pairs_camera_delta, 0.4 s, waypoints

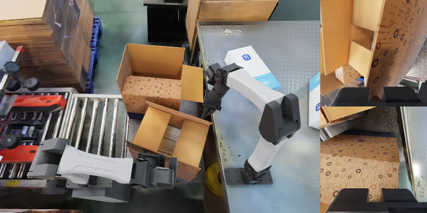R 195 48 858, -28 61 74, 92 40 1, 0. L -64 194 786, 17 -20 97, -5 98 21, 0. Camera 1212, 0 -48 -88

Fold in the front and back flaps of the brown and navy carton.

R: position x=-3 y=+2 z=+4 rotation rx=-0.6 ry=+0.3 rz=-0.1 grip=+1 | L: position x=+11 y=+0 z=-6 rotation rx=-2.0 ry=+3.7 rz=-0.4
